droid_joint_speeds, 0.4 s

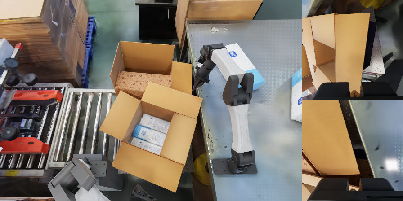R joints 9 146 133 -84 -21 28, 406 -204 369, -17 33 -93, -36 -90 -25, 0. L joints -129 110 73 -69 -41 -28, -82 99 387, 63 -26 -73, -70 20 -68, 0. Camera -122 46 1212, 48 -1 -88, -2 -100 0

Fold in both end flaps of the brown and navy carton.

[-0.01, 0.01, 0.01, -0.01, -0.01, -0.01, 1.00, 0.00, 0.00, 0.00, 0.00, 0.00, 0.00, 1.00]
